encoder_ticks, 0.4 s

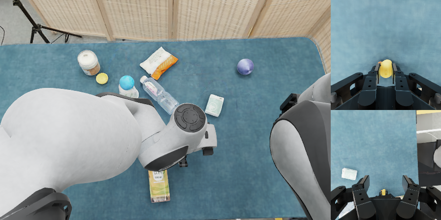R joints 3 -41 -3 -152 -2 111 48, 332 -252 317, -1 0 -100, -100 3 1, 60. L joints -15 17 -22 -145 18 160 -16, 348 -42 33, 0 0 -100, -99 -14 0, 20. Camera 166 -6 836, 38 3 -93, 8 -100 0
2083,1585,2012,321,2024,3308,2596,60,1873,2239,1802,399,2256,3865,1860,20

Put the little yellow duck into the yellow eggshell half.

2083,1585,2012,321,2024,3308,2596,60,1907,2174,1755,390,2176,3813,1939,0
